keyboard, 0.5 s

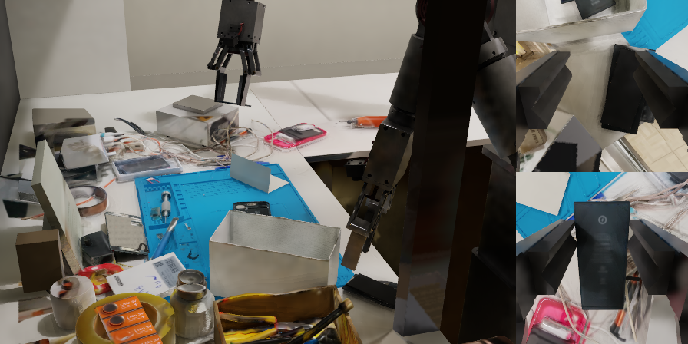R -58 429 1300, -15 94 -30, -91 -1 42, 38. L 139 485 786, -24 97 -1, 42 11 90, 47. Camera 561, 0 42 91, 100 0 0

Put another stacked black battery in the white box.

R> x6 L> d21 f48 w11 i1 e11 l7 x1
